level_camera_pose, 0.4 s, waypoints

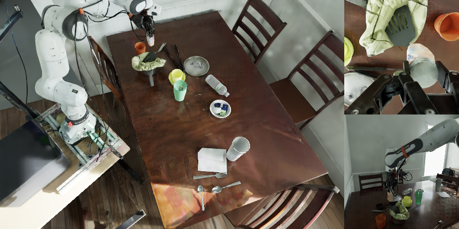R -141 1027 1131, 2 100 1, -55 0 84, 41. Camera 1296, 1 89 46, 100 -1 0
R465757533502600501445500584041

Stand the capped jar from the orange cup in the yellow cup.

R496757502500600500443499582001
